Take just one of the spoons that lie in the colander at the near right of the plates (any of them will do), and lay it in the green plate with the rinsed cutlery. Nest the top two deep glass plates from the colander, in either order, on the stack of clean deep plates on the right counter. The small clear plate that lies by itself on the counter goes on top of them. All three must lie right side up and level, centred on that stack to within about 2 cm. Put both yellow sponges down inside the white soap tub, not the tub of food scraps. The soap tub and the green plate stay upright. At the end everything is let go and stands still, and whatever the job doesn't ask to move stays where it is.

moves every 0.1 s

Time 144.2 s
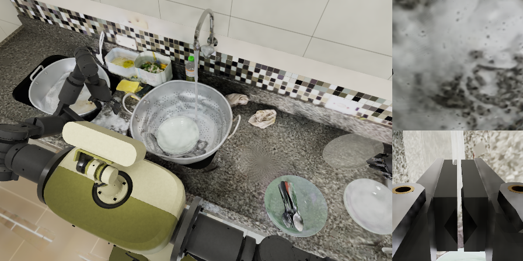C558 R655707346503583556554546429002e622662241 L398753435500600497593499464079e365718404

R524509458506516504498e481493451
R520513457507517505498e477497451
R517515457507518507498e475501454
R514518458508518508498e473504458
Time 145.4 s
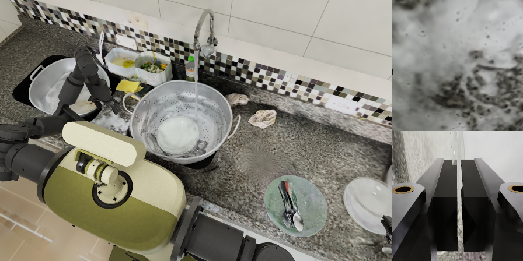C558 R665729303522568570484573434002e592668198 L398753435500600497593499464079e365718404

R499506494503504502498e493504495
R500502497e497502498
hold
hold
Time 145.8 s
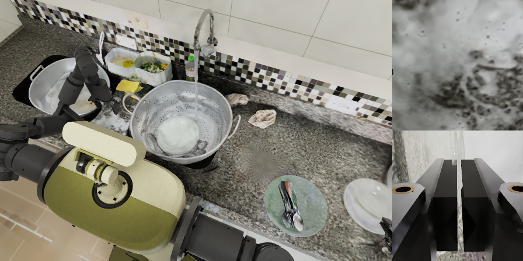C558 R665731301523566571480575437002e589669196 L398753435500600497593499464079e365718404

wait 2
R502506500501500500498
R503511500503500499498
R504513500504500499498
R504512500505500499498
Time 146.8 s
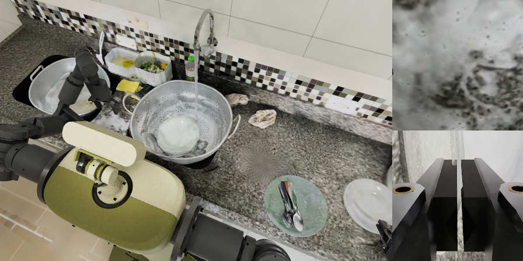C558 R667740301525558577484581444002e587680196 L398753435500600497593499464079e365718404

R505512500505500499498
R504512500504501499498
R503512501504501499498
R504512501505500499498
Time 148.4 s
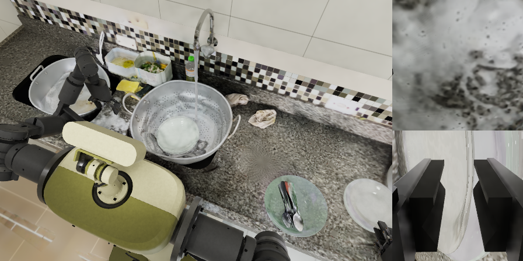C558 R673752302526555579483583447018e591690201 L398753435500600497593499464079e365718404

R500502501484499504505
R500502501483499505506
R500502501482499505505
R500503501482499504506
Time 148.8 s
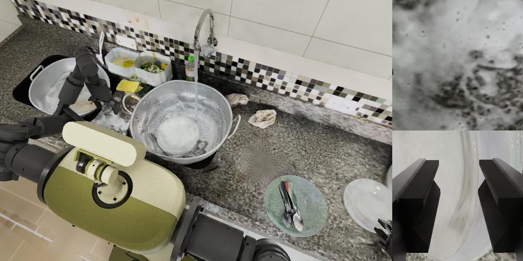C558 R673752303520575563476566429024e602672207 L398753435500600497593499464079e365718404

R499503501483499504500
R499501499484499504505
R499500496484499504500
R497491493488499504505
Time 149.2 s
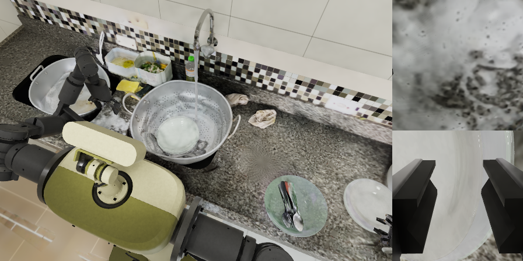C558 R672751303514589544473546415028e609665216 L398753435500600497593499464079e365718404

R497482489491499503500
R498466489495500501508
R498454491499500500507
R498458493500500500509
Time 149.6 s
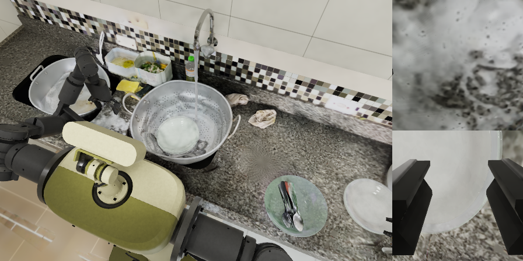C558 R671736299512592538472540413034e610666217 L398753435500600497593499464079e365718404

R498467493500500500506
R499483495500500500505
R500497498
R500501499
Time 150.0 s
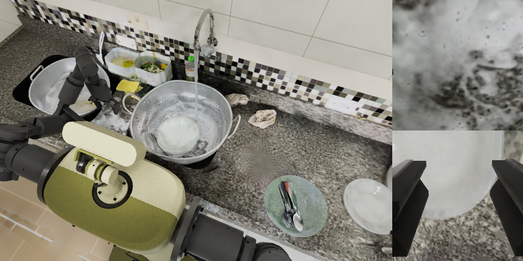C558 R671730298512591539473541413038e611666218 L398753435500600497593499464079e365718404

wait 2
R500500502499499499500e501499502
R499497510498495498500e505497507
R496494521498489497500e509495514
R493493531497483495500e512493521
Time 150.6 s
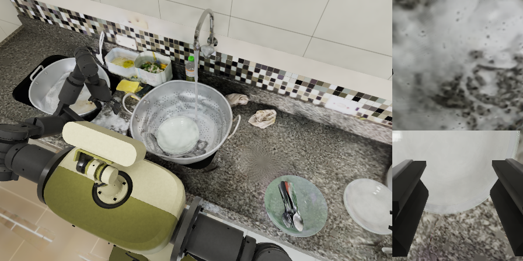C558 R669728304511592538485539409038e613665222 L398753435500600497593499464079e365718404

R489491540496478493500e515491528
R484490548495474492500e517490536
R478491556494470492500e518490543
R471492562494466492500e517490550
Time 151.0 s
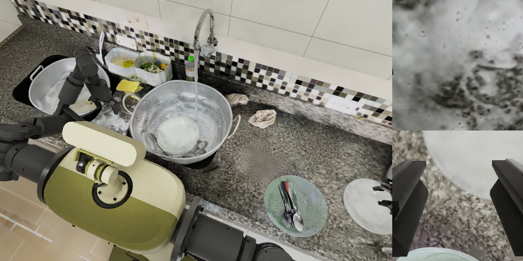C558 R661724326507594534530531410038e620661238 L398753435500600497593499464079e365718404

R463493566495463491500e514491554
R454495568495461491500e510492559
R444498568495459492500e506494564
R435501567495457492500e500496567
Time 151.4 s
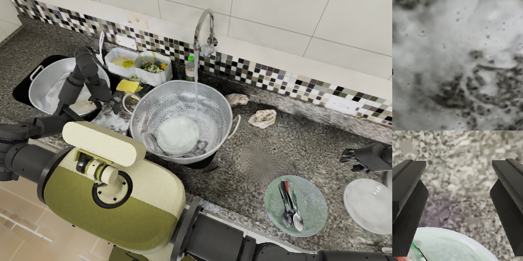C558 R640722355500596530581517444038e623658264 L398753435500600497593499464079e365718404

R427504564496455493500e494499570
R419505559496454494500e488502569
R412507552497454495500e482504568
R407509544498455496500e477507564
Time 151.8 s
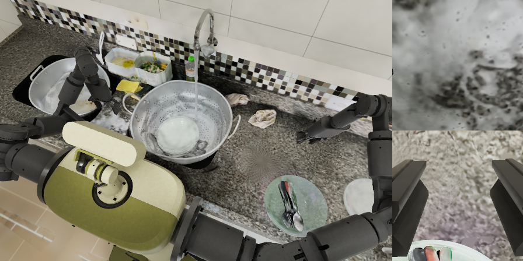C558 R604725379491597522599507510038e618658293 L398753435500600497593499464079e365718404

R406510535499456497500e472509560
R405509527499457498500e467510556
R406508518499459499500e464510551
R409507510500461501500e463511544
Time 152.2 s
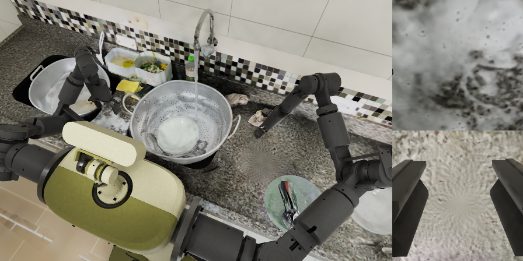C558 R564728389482598512572504569038e604662316 L398753435500600497593499464079e365718404

R415506503501465502500e464512537
R423505498501469502500e464511532
R433503495501472502500e466509527
R500500500500500500500
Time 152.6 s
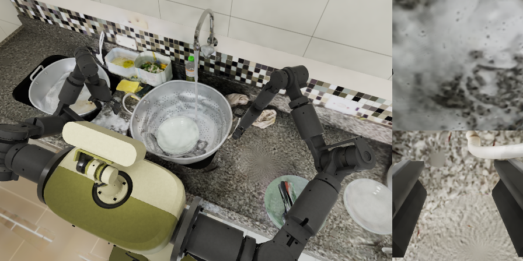C558 R546729389479597508554505584040e595665326 L398753435500600497593499464079e365718404

R500500500500500500500
hold
hold
hold
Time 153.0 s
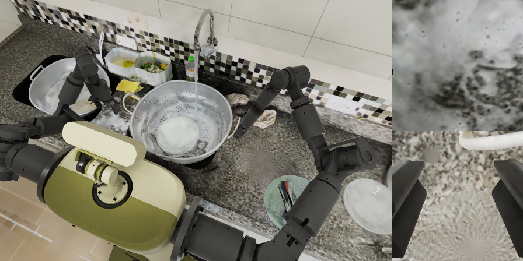C558 R547729390480598508553504585040e595664325 L398753435500600497593499464079e365718404

hold
R500487499
R500474498
R485469500501493500500
R470469501502487499500
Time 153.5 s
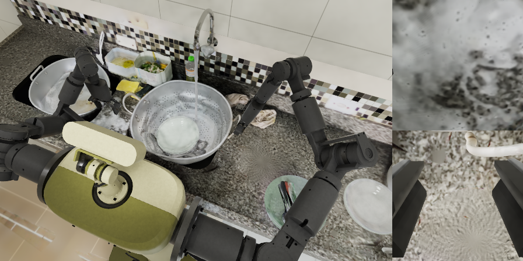C558 R543719389480598507548503588040e592659327 L398753435500600497593499464079e365718404

R475480501501490499500
R485491501501494500500
R489495501501495500500
R490495500500495500500
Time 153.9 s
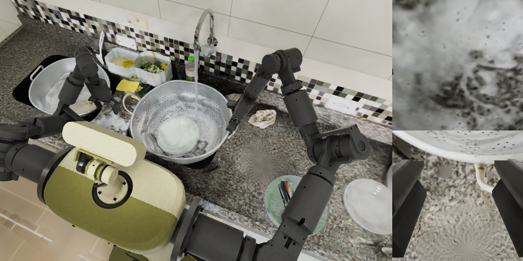C558 R536714390480598507538502592040e587656330 L398753435500600497593499464079e365718404

R490496500500496500500
R491497501501497500500
R492497501501497500500
R493497500500497500500
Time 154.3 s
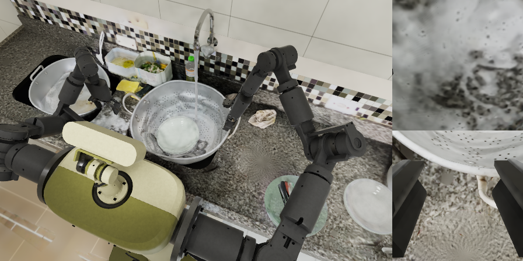C558 R533713390480598506534501594040e585655332 L398753435500600497593499464079e365718404

R494497500500497500500
R494497501
R495498501500498500500
R495498500
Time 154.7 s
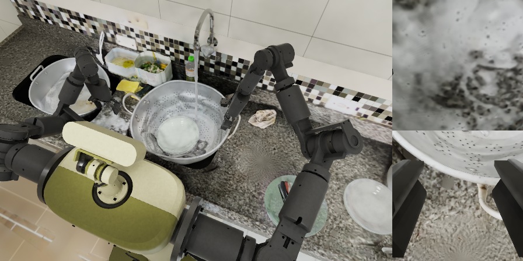C558 R530712390480598506530501595040e583654333 L398753435500600497593499464079e365718404

R495498500500498500500
R496498500
R497498500501499500500
R497499500501498500500
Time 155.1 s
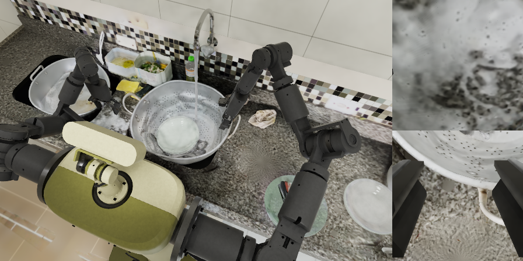C558 R529711390480598506528500596040e582653333 L398753435500600497593499464079e365718404

R497499500
R498499500
R498499501
R497499501500499500500
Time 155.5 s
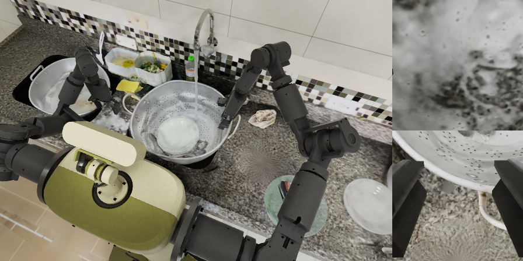C558 R528711390480598506527500596040e581653333 L398753435500600497593499464079e365718404

R498499500
R498499500500499499500
R498499500
R497499500500499500500
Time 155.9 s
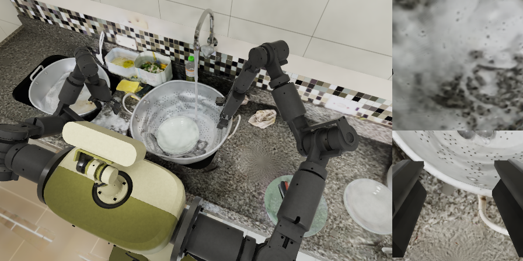C558 R527710390480598505526500597040e580652334 L398753435500600497593499464079e365718404

R498499500
R498499500500499500500
R498499500
R498499500500499500500
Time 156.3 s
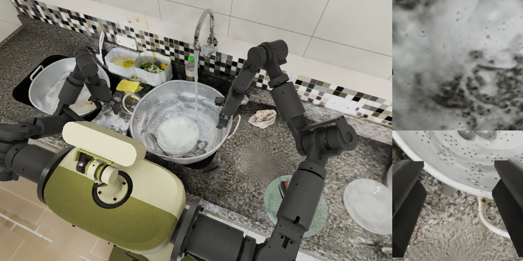C558 R526710390480598505524500597040e579652334 L398753435500600497593499464079e365718404

hold
hold
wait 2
R498506502500499500500e499504501
R493521508500495501500e495512505
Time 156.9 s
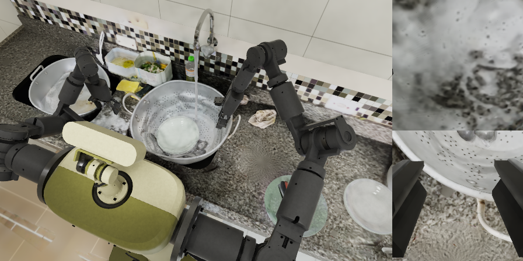C558 R525711391479598505522500598040e578654335 L398753435500600497593499464079e365718404

R486541515501491501500e489522508
R480559518501488500500e483530511
R475573516501485500500e477537511
R472581513501483500500e475542509
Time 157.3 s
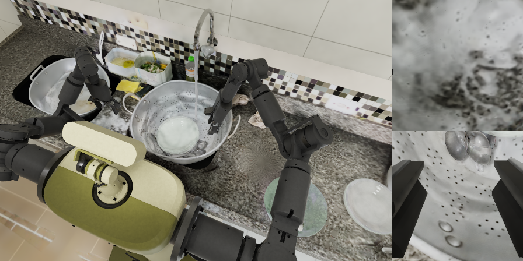C558 R516738399478598503501497600040e570667339 L398753435500600497593499464079e365718404

R471584508502482499500e472543507
R471582502503482499500e472541503
R473576497503482499500e473537500
R477564493502484499500e475531498
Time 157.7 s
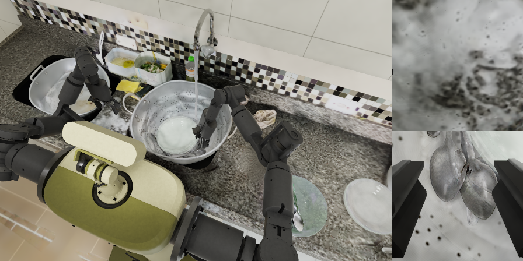C558 R505772400479598501473493596040e559683341 L398753435500600497593499464079e365718404

R481547492502487499500e480523498
R488527495501493499500e488514498
R496510498e494505499
hold
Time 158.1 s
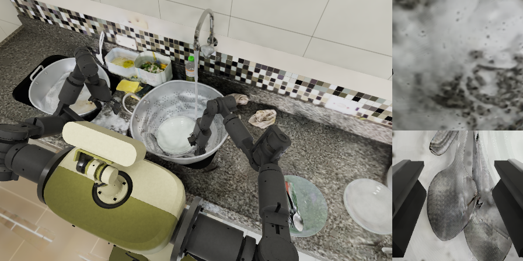C558 R501783398481598500464493593040e554689340 L398753435500600497593499464079e365718404

hold
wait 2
R500503500500500500489
R499507499500499500489
R499510498500499500476
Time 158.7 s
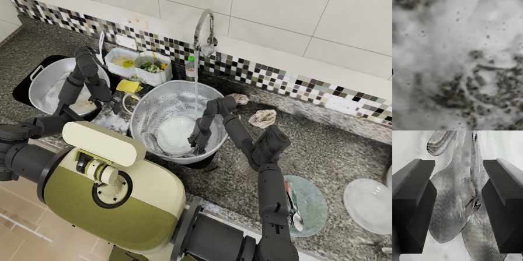C558 R501784399480598500464492593025e554690340 L398753435500600497593499464079e365718404

R499512498500499500485
R499511498500499500484
R499509498
R500507499500500500492
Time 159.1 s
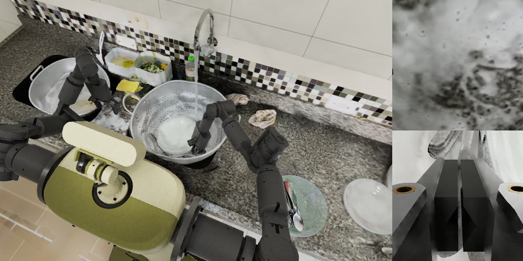C558 R501788398480598500463492593001e553692339 L398753435500600497593499464079e365718404

R500507499
R502506500
R504505501
R507503501
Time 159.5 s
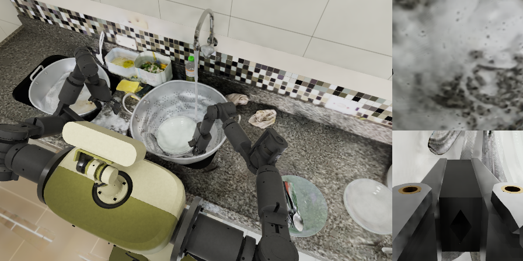C558 R501790398480598500463492592000e553693339 L398753435500600497593499464079e365718404

R510501501
R512500502
R511500502
R511500502
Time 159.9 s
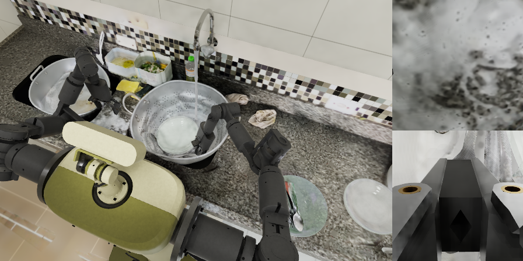C558 R505791399480598501463492592000e556693339 L398753435500600497593499464079e365718404

R512500501
R510497501
R509494501
R501491500500499502514e504502499
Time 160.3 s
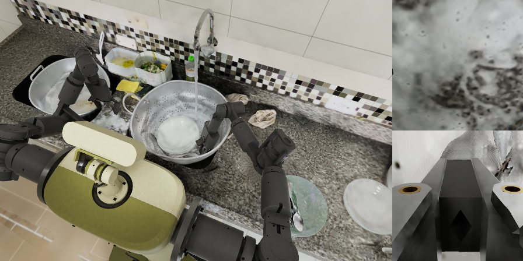C558 R510789399480598500463492592000e558692338 L398753435500600497593499464079e365718404

R494488500500499503510e501501499
R488489500499499504525
R485490499499497504518
R487492499499498504523
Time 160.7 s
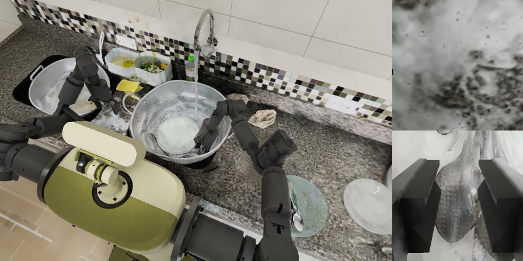C558 R505785399475597499460491591025e558692338 L398753435500600497593499464079e365718404

R489494499499499504514
R494497499500499502509
hold
hold
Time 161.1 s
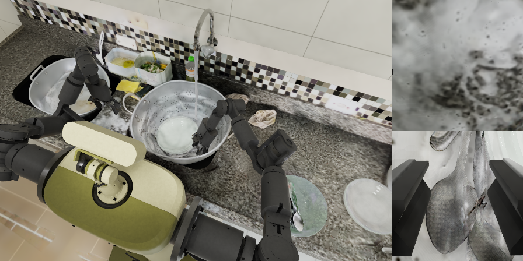C558 R503784399472596498460490591035e558692339 L398753435500600497593499464079e365718404

hold
hold
R502503501500501498491
R504506501500501497491
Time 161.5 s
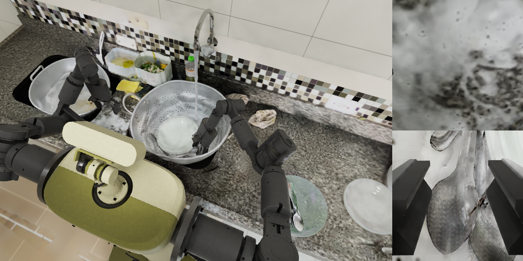C558 R503784399473596498460491591030e557692339 L398753435500600497593499464079e365718404

R505509500500501496477
R506511500501502495484
R505509501501502496487
R504507501500501497500
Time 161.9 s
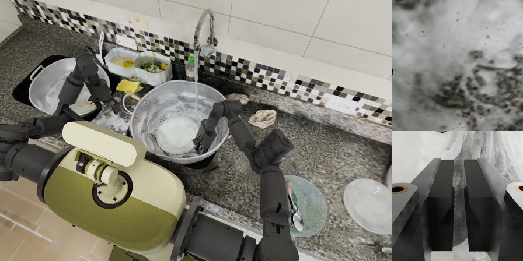C558 R506788399479598500462492592004e556692339 L398753435500600497593499464079e365718404

R501506500500501498494
R501507500
R504506500
R506503501
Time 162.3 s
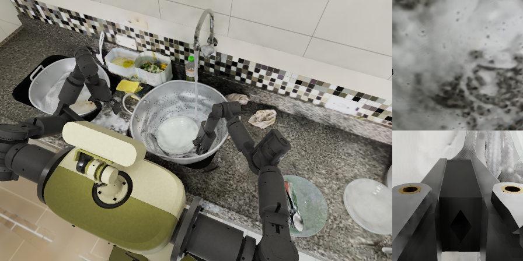C558 R507790399481598500462493592000e555693339 L398753435500600497593499464079e365718404

R509501501
R511500501
R512498501
R510496501
